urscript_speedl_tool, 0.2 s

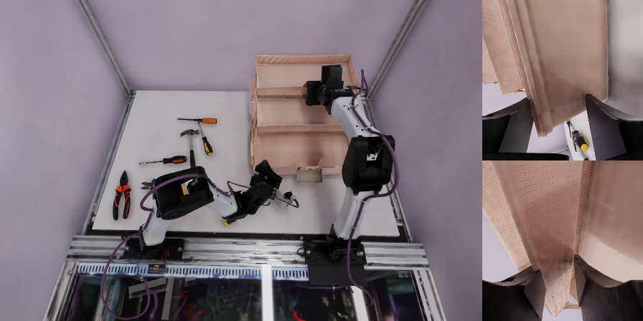R 243 726 753, 2 62 78, 1 78 -62, 32. L 77 867 490, 49 31 82, -15 95 -27, 62. Camera 944, -1 85 52, 100 1 0

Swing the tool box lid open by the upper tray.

speedl(in_tool([-0.003, -0.002, 0.004, 0.00, 0.00, 0.00]), a=5) # right
rq_move(255) # right
speedl(in_tool([-0.002, 0.000, 0.001, 0.00, 0.00, 0.00]), a=5) # left
rq_move(90) # left
